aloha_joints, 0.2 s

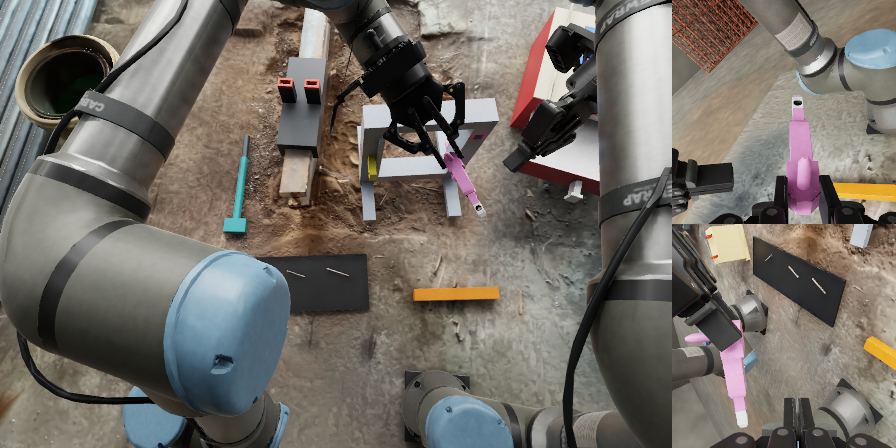R joints -97 -107 -74 -138 122 -46, 411 -287 342, -55 59 -58, 15 -62 -77, 4. L joints -103 -117 -66 -140 41 -178, 415 -190 343, -70 -60 -39, -40 78 -48, 22. Camera 159 -57 831, 27 6 -96, 8 -100 -4
[-1.802, -2.038, -1.148, -2.440, 0.713, -3.108, 0.26, -1.685, -1.862, -1.298, -2.400, 2.124, -0.808, 0.05]

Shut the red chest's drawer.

[-1.839, -1.999, -1.183, -2.281, 0.777, -2.979, 0.00, -1.807, -1.801, -1.456, -2.120, 2.090, -0.673, 0.05]
